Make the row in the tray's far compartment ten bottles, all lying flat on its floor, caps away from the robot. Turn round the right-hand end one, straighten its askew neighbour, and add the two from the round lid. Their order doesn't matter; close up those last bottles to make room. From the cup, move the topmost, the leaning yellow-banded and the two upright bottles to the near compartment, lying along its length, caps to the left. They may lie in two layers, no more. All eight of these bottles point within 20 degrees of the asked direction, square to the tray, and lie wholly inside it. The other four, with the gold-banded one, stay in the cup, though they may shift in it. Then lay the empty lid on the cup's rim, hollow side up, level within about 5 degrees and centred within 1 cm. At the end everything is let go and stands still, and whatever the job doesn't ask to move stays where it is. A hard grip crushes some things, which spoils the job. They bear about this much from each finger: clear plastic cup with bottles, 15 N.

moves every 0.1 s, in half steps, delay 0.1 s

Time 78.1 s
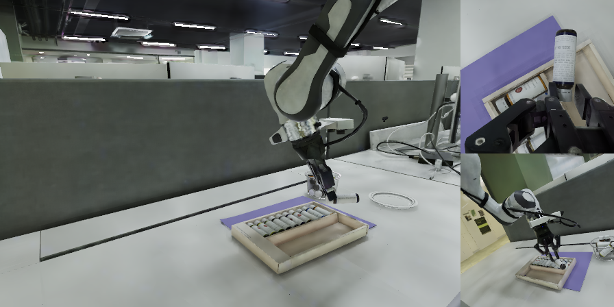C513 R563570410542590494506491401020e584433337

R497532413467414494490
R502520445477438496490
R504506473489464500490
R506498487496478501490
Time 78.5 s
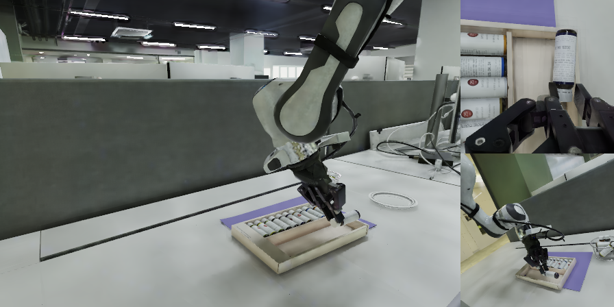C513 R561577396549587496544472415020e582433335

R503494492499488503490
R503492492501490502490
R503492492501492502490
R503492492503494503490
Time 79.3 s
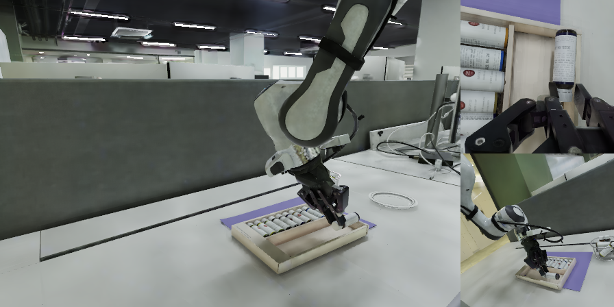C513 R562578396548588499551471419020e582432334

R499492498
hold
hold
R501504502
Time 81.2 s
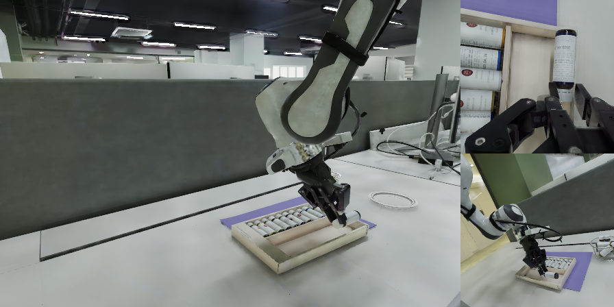C513 R562576395548588499551472419020e583431333

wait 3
R500502500
R501506502496500501490
R500514504
R500522506495500504490
R499528507495500504490
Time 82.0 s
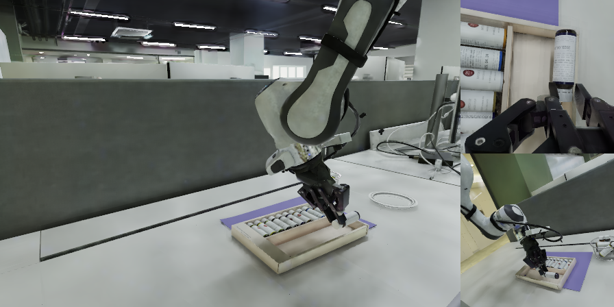C513 R562577396548588499551471419020e583432334

R497532508496500506490
R496528506495500504490
R496522506
R499512498
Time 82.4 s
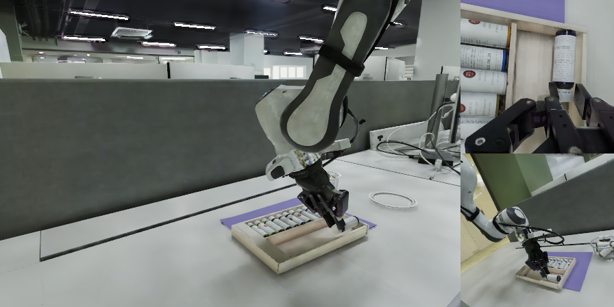C513 R562581396548588499551471419020e581434335

R501506493
R503502492
R501502493
R501502493
R501502493
R501502493
R501502493
R503502492498500505514
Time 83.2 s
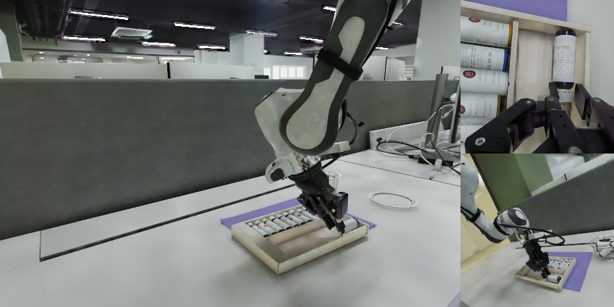C513 R562582397548588499551471419020e581435336

R501500491497500503513
R501498491497500503513
R497496493497500503505
R498494494
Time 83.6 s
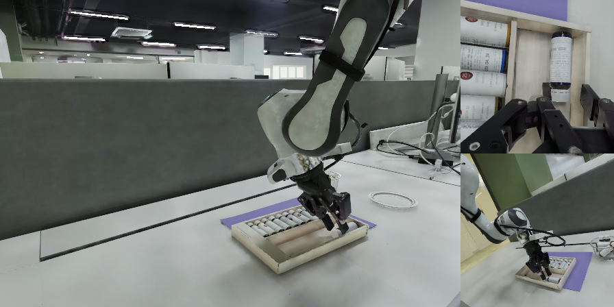C513 R563583396547588498551471419033e581435336

R499494496
R500494496
R499496498
hold
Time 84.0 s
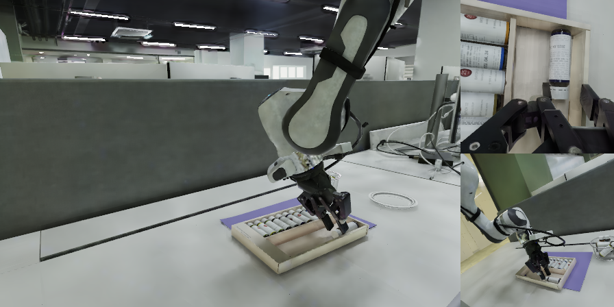C513 R562582396546589497552471419033e582434336

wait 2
R497494499
R496488500
R488470498
R482452499
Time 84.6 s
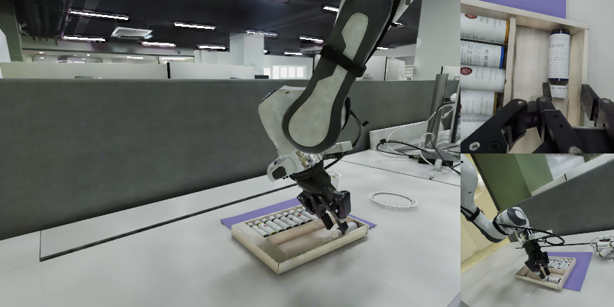C513 R562582396545589498552471419033e582434336

R489434522500496500500
R498420544499492503500
R521420591500486506494
R539426629499482509494
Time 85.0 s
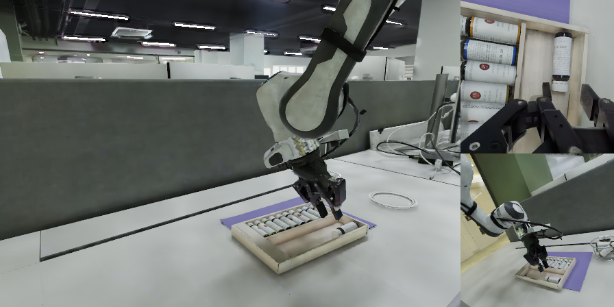C513 R559574399542591500555474421032e585430334

R555442659500480511500
R560456676501476513500
R555474685503474514500
R549486687503472514500
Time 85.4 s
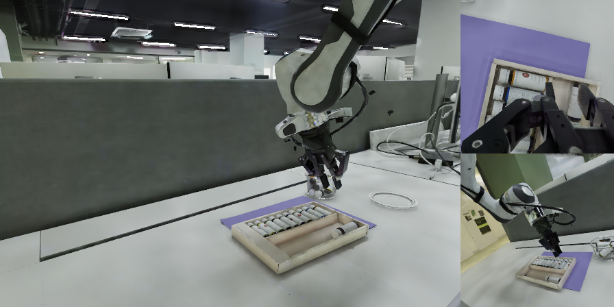C513 R567563421535594505565479427027e593428338

R543504687505472513500
R539518689505472513500
R533536674504474511500
R528550657504478509500
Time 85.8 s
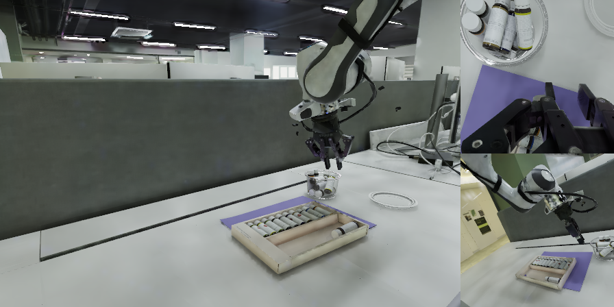C513 R577559446526596512576487436027e599433346

R515556617501482508500
R501554584500488506500
R489544552501492502500
R480530532
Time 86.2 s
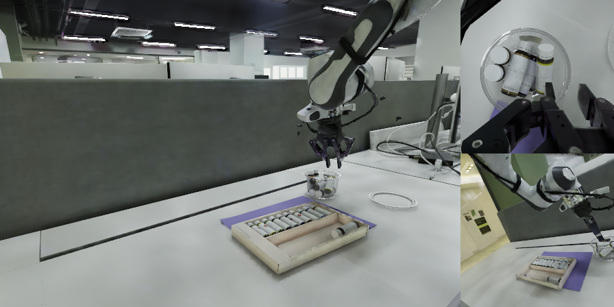C513 R583563462521597515581491442027e602441354

R480522521
R483516516
R486516514
R490516513
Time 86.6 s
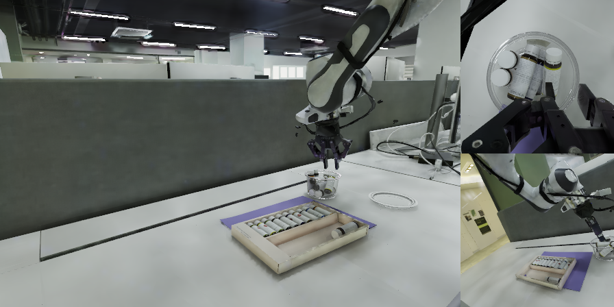C513 R582564463520597516582492443027e602443356

R491516510
R494514507
R497508503
hold
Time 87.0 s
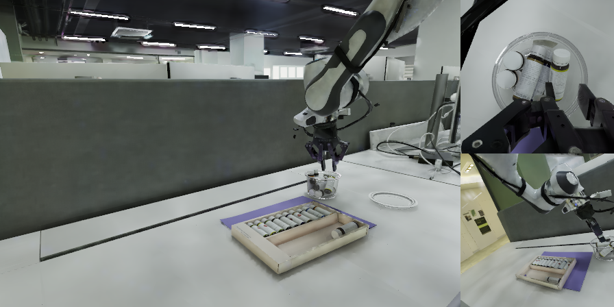C513 R580567465520597516582492443027e601445357

R504496499
R506492498
R507494495
R506494493
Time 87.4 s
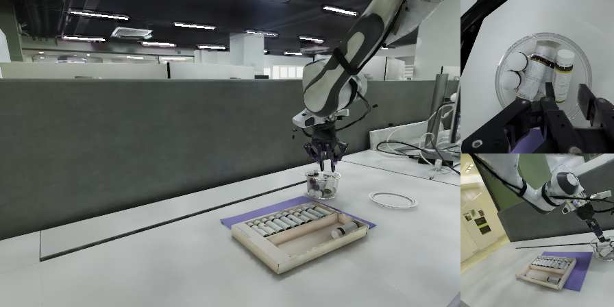C513 R580567466520597516582492444027e601446357

R504496494
R502496495
R502496495
R500496496
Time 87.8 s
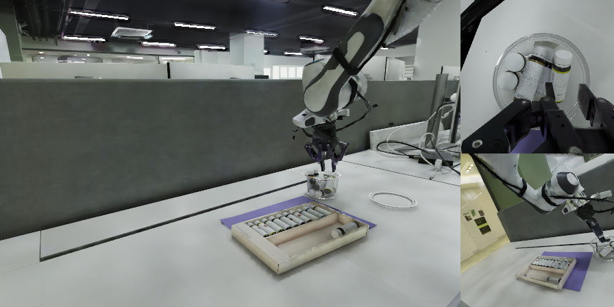C513 R580567465521596516582491444027e601446357

R500496496
R500496496
R500496496
R500498496
R502500495
R502500495
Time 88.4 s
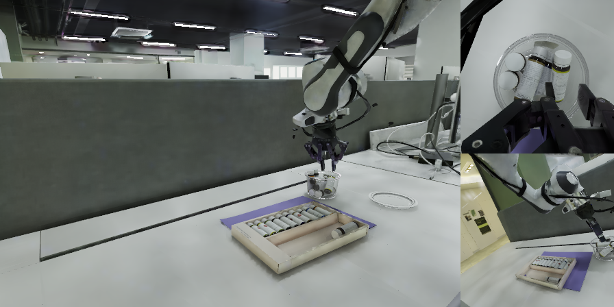C513 R580566465521596516582491443027e601446357

R501500497
R501500497
hold
hold
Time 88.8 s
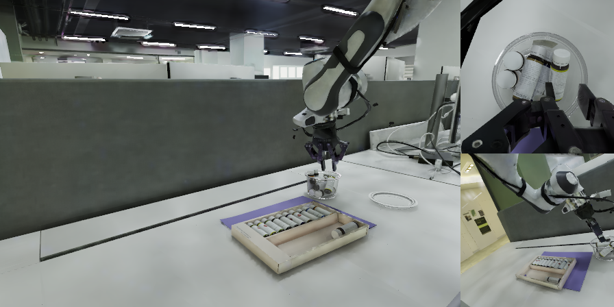C513 R581566465521596516582491443027e601446357

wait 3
R500506504
R501512508502502499500
R504526511503504497500
R507538517504506494500
R506550521505504496500
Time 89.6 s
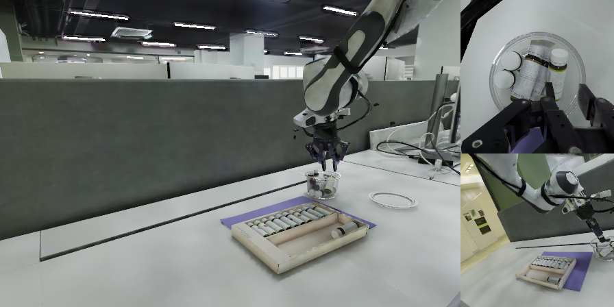C513 R581567464522596515582490443027e600446357

R504556526505504496500
R501548530
R498540533506502500500
R496528527506500500500
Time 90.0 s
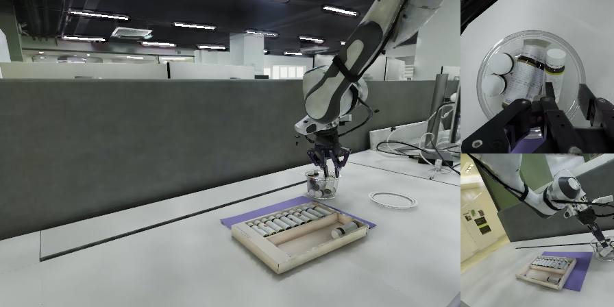C513 R583572464524596514580489442027e600448358

R499528518
R498524516
R499522513
R499520513
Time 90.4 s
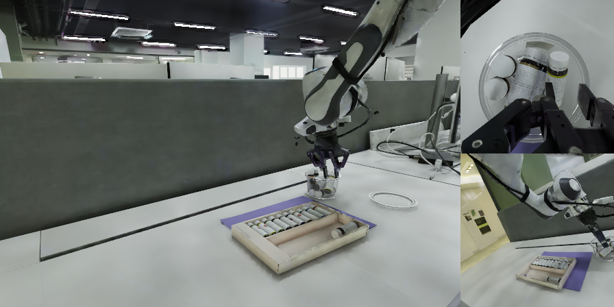C513 R583573465524596515581489442027e600449358

R499520513
R499520513
R499520513
R499520513
R500516511
R501512508
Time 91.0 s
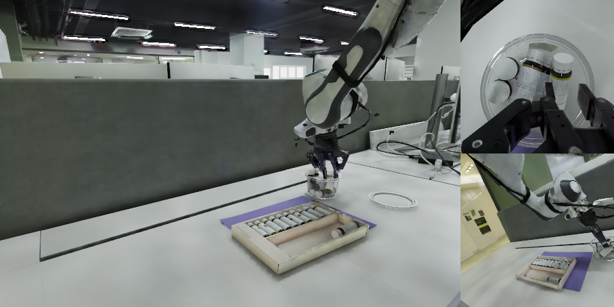C513 R583575465524596516581490442027e599450359

R501506508
R499502509
R500504511
R500506511
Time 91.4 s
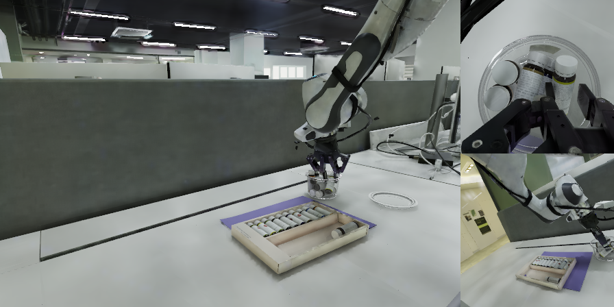C513 R583577466524596516580490441027e599452360

R501508513
R500504511
R500506511
R500506506
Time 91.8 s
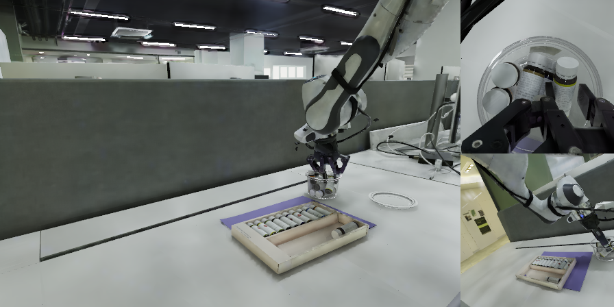C513 R584578467524596516580490441027e599453360

R501506502
R501506502
R501506502
R501506502
R501506502
R501506502
R501506502
R501506502
R501506502
R501506502
R501506502
R501506502500500500474
R501506502500500500474
R502506499500500500477
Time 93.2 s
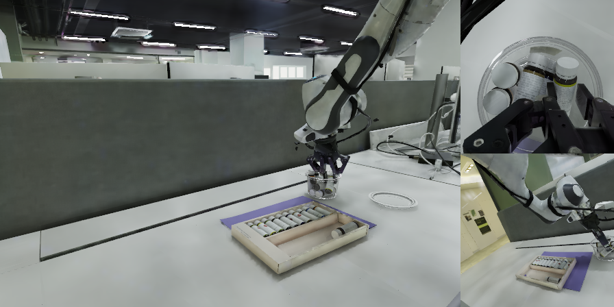C513 R583578467524596517580490441023e599453360

R502506499500500500478
R502506499500500500478
R502506499500500500478
R502506499
R502506499
R502506499
R502504499
R500502500
R500498500
R497488499
R495478498
R491460499
R487444501
R483420505
R481398506
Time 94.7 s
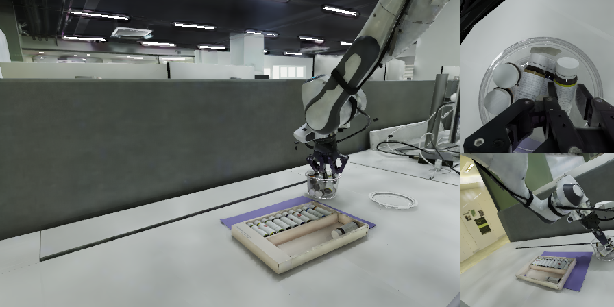C513 R583577468524595517580490441022e599453360

R481382495501508502490
R483376483500516504490
R477390453509546511490
R472406425516574519490
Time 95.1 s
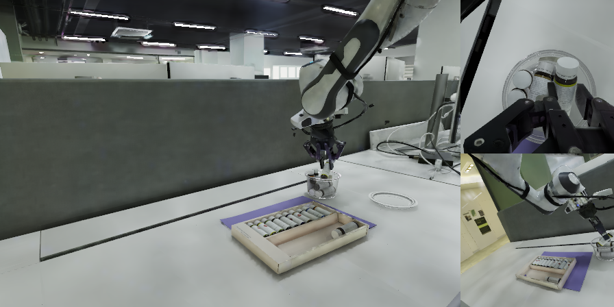C513 R581565471524595520578494437022e599448357

R465436391525602529490
R472456399519582525490
R473470390523592530490
R486476411516570524490
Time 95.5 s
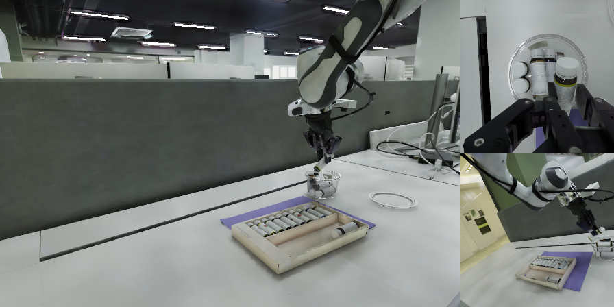C513 R575558463523595522545509411022e596440351

R482480402523588530490
R487480419517568526490
R479482405522586532490
R482480419517568526490
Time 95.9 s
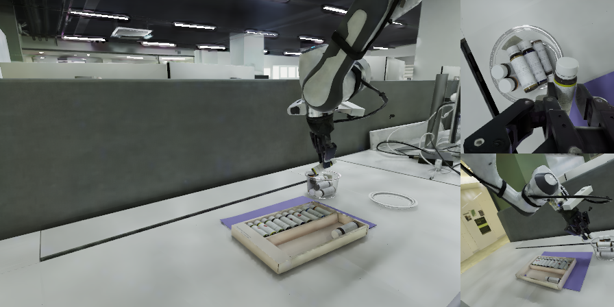C513 R573559453522595524507523403022e593434344

R477484406522586532490
R481484421516568528490
R476488408520586533490
R484486422514568529490
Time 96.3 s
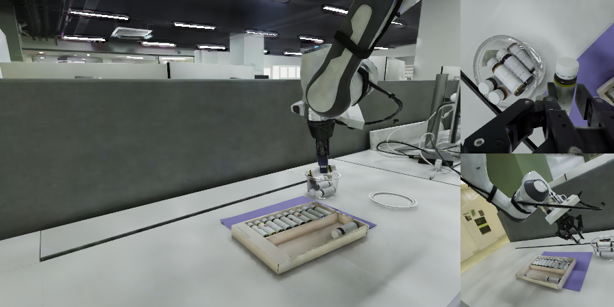C513 R569560445520594527467533411022e589431338

R479492409519586536490
R483490425514568529490
R479494411517586536490
R483492425512566530490
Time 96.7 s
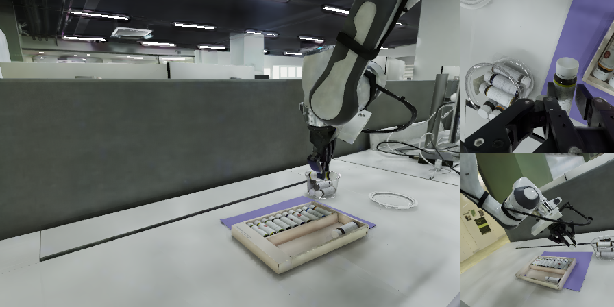C513 R566562436518594530433534434022e585429332

R477498410518588540490
R473506395522610549490
R467516380526632559490
R463526366526642565490
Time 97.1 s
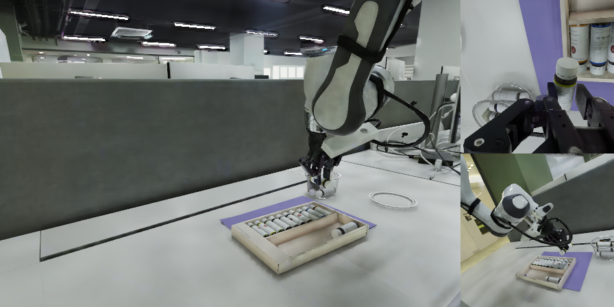C513 R562564427514593534406523476022e579428324

R464536368525646568490
R470546376523646568490
R481552398521636563490
R489556414518626560490
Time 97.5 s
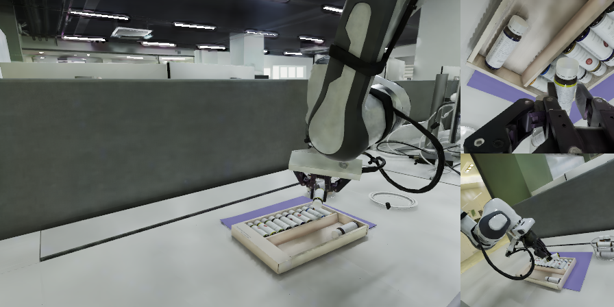C513 R555569408508592538413488547022e571429312

R495548439512596547490
R501540459507570534490
R506522476504542520490
R505510485501524513490
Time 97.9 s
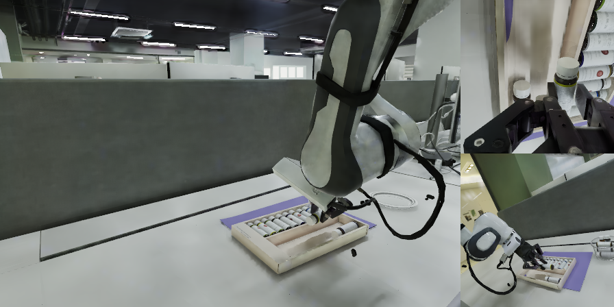C513 R553577400506591542448467579022e564434307

R502502488499512507490
R499500487496506506490
R499500487495504504490
R499500487495504504490
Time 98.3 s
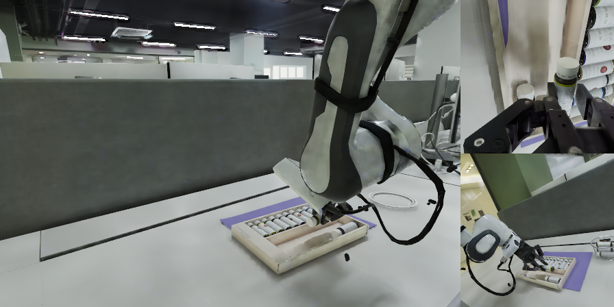C513 R553577400507590543454465582022e563435307

R499500487495502504490
R498500490
R499498492
R500494496
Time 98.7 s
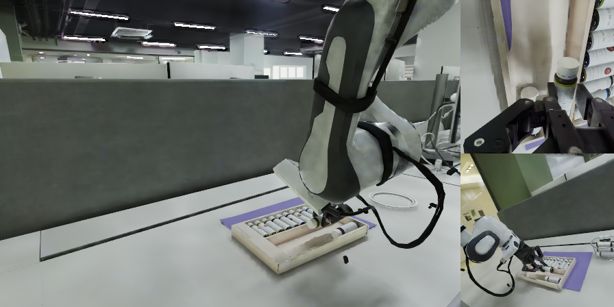C513 R553578399506591542457465583022e564435308

R501492497
R500494496
R502498495
R504502494
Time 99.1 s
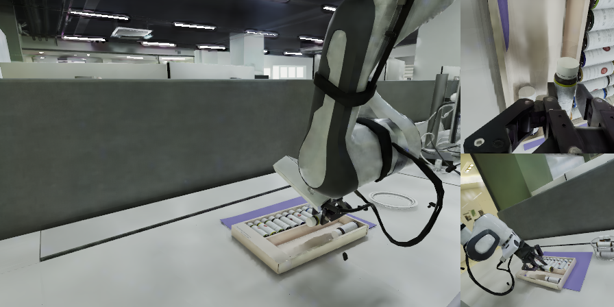C513 R553577399505591541457465583022e565434308

R504504494
R503504497
hold
hold
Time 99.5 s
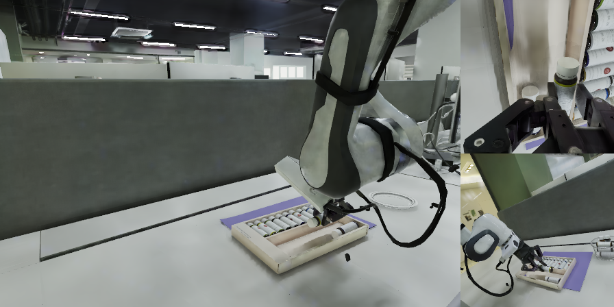C513 R553577398505591541456465583022e565434308

hold
R499504503
R500506504
R499514507498500501490
R499522509
R499528513
R495530519
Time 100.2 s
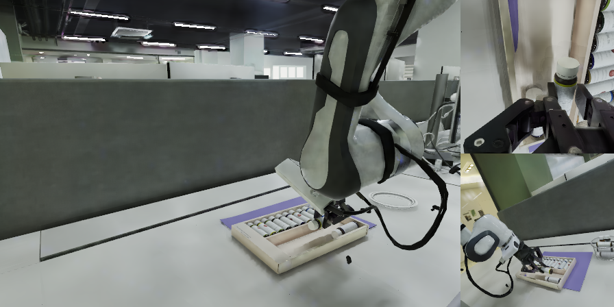C513 R554579397505592539456467584022e565434310

R493530520
R494532522
R495530519
R496526521
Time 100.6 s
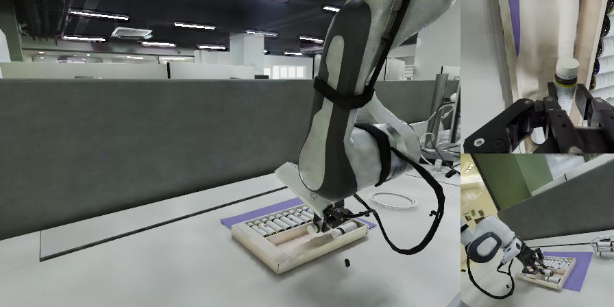C513 R553582398504593538457468584022e566435313

R500520515
R504516509
R504512509
R504512509
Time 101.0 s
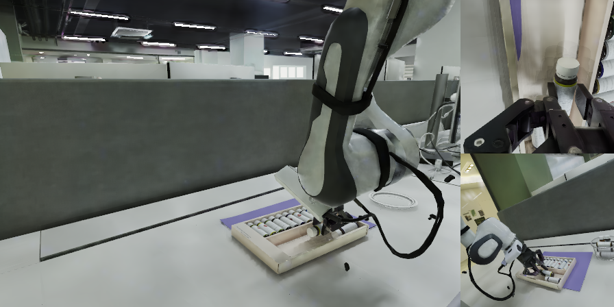C513 R553583398504592538457468584022e565436314

R504510511
R504510511
R504510511
R504510511
R506510509504500499514
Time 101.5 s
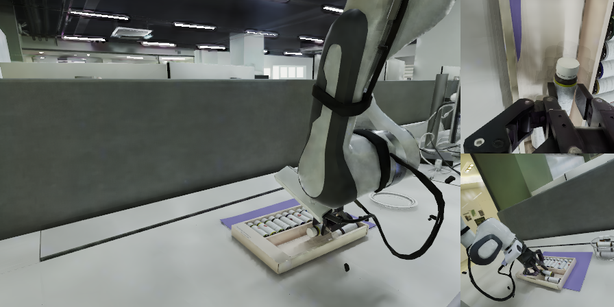C513 R553583398504592538456467584022e565436314

R503508507502502499507
R498506505501502502507
R495502504
R494500502
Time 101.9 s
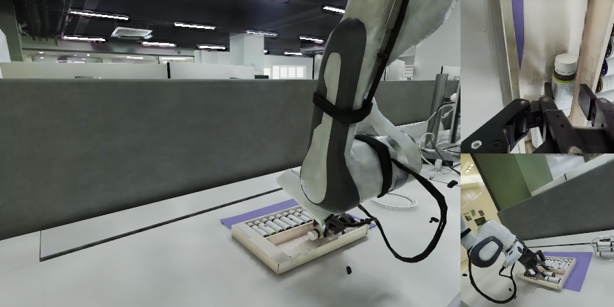C513 R554584399505592540456466583029e564438315

hold
hold
hold
hold
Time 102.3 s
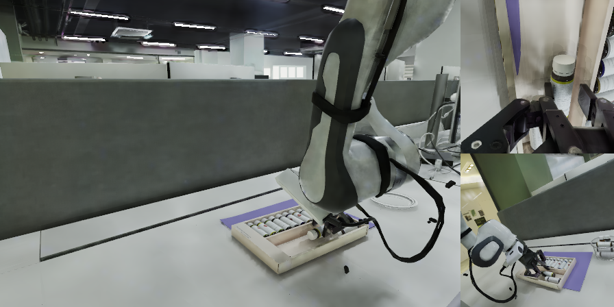C513 R554584399504592540457466583029e564438316

hold
R500494496
R501490493
R502474484
R503458475
R503436480500482489500
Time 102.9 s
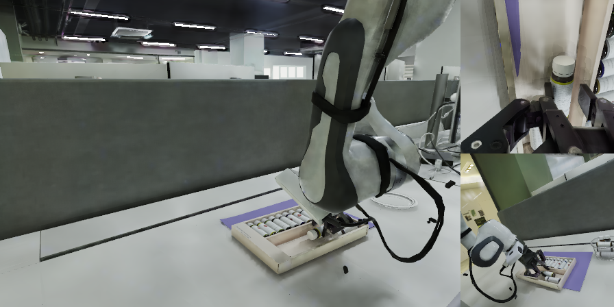C513 R554584399504591540457465583029e564437314

R506422483496464480500
R511422511493430460500
R518428538490402444500
R528440569489382429500
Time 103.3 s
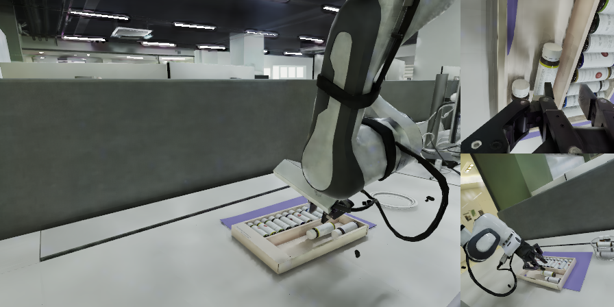C513 R553575401506590543437470571029e565434308

R532450586486372422500
R529458598484366416500
R524464609483364414500
R523470616480364413500
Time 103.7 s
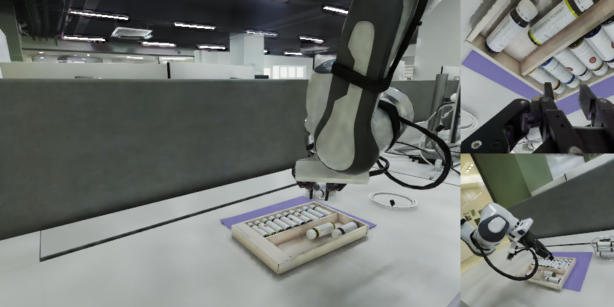C513 R556568414512589545402504517029e567432310

R525474621479366409500
R524478624478366408500
R520482624475366406500
R518488624473368405500
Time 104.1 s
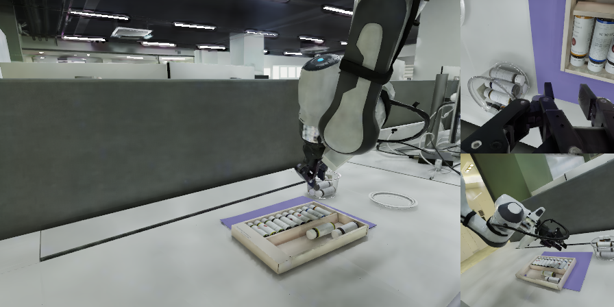C513 R560563431518586547424543452029e571433320

R517490627470370404500
R517492629468370403500
R515492630467372401500
R518498631464374400500
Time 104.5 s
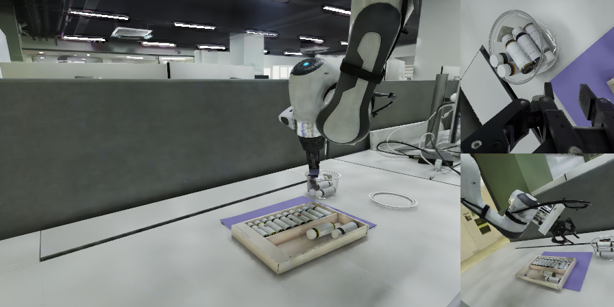C513 R563562448525583550495553415029e576437332

R518502631462374401500
R517512623462382405500
R518520614462390410500
R514522589468416427500
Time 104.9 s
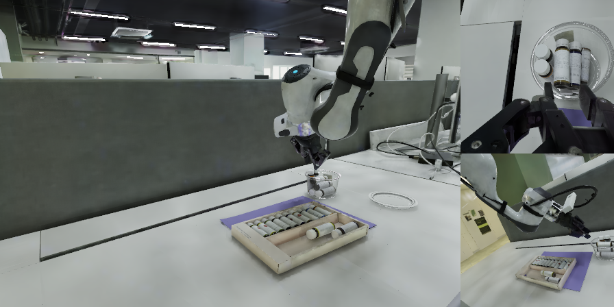C513 R567562465531579553565523428029e581443344

R507522566478438444500
R499514541486464465500
R494506522493480477500
R492500512497490486500
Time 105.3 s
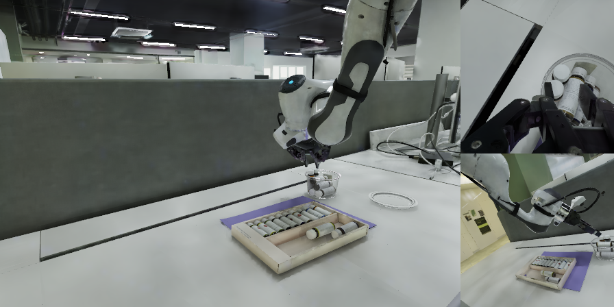C513 R569565474534577554587497450029e583450350

R492496507498494490500
R495496504499496492500
R497496503497498493500
R498496501498498494500
